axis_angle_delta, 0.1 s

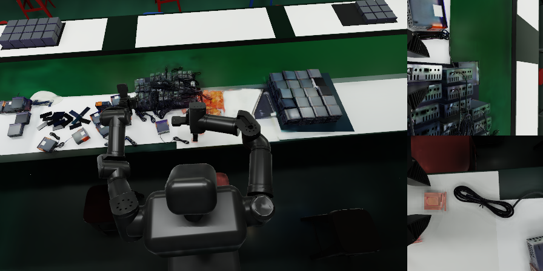R 499 -12 44, -2 7 -100, 100 -5 -2, 39. L 768 347 110, 81 1 -58, 1 -100 0, 39. Camera -140 -38 1232, 48 -2 -88, -8 -100 -2

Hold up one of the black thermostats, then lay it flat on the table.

right position: 0.1 0.0 -0.5; rotation: -0.02 -0.99 0.12 0.5; gripper: 3.8
left position: 0.9 -0.2 -0.7; rotation: -0.19 0.71 -0.68 0.2; gripper: 3.9
